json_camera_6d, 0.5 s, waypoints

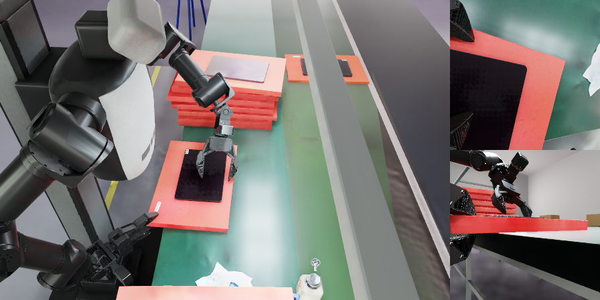R -233 228 1223, 71 -48 52, 0 73 68, 21. L -36 115 1315, -13 99 2, -98 -12 -16, 92. Camera 1013, 0 -73 -68
{"right": {"position": [-0.233, 0.228, 1.223], "rotation": [0.703, 0.488, -0.518, -0.004, 0.731, 0.683], "gripper": 0.021}, "left": {"position": [-0.036, 0.115, 1.315], "rotation": [0.156, 0.044, -0.987, -0.980, -0.122, -0.160], "gripper": 0.092}}

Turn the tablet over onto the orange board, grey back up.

{"right": {"position": [-0.233, 0.228, 1.224], "rotation": [0.703, 0.486, -0.520, -0.003, 0.732, 0.681], "gripper": 0.000}, "left": {"position": [-0.052, 0.117, 1.318], "rotation": [0.156, 0.045, -0.987, -0.979, -0.126, -0.160], "gripper": 0.092}}
